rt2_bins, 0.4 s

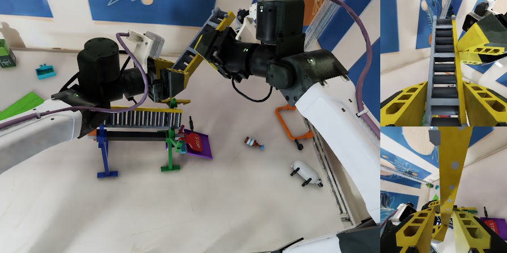R 423 -111 329, 67 55 -49, 4 -69 -72, 28. L 412 -60 280, 42 -90 -10, -83 -42 37, 54. Camera -1 -2 699, 53 -14 -84, -8 -99 12

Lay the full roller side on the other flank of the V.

0 129 127 127 127 128 126 255 129 129 129 127 127 129 138
